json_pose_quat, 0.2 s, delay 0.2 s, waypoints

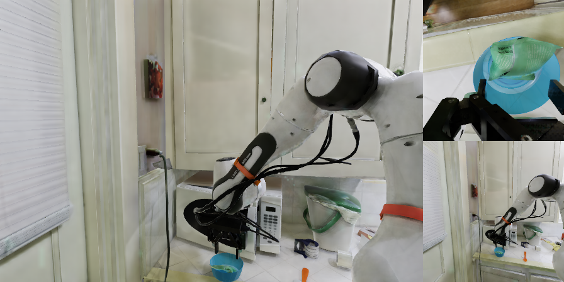R 554 -31 86, 2 -5 -100, 82 58 -2, 74. Camera -64 418 568, 85 -52 -11, -52 -85 1
{"arm": {"position": [0.554, -0.031, 0.086], "rotation": [0.019, 0.460, 0.888, -0.019], "gripper": 0.074}}

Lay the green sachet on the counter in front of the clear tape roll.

{"arm": {"position": [0.561, -0.031, 0.044], "rotation": [0.023, 0.479, 0.878, -0.014]}}
